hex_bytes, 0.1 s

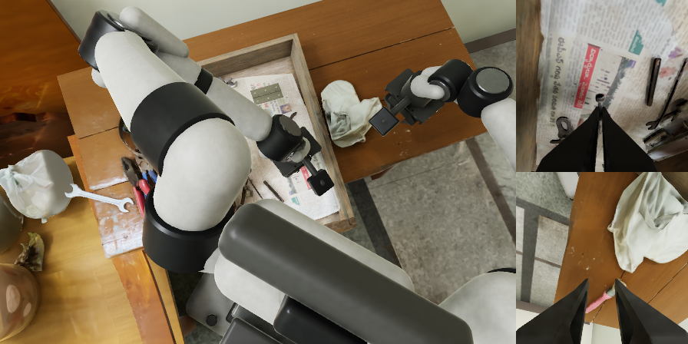R 309 782 339, 0 100 0, -64 0 76, 33. L 78 866 251, 1 100 -1, -80 0 -60, 4. Camera 912, 0 97 26, 100 0 0

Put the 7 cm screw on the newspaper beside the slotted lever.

8008008008008008009E670379E823805801982FFF
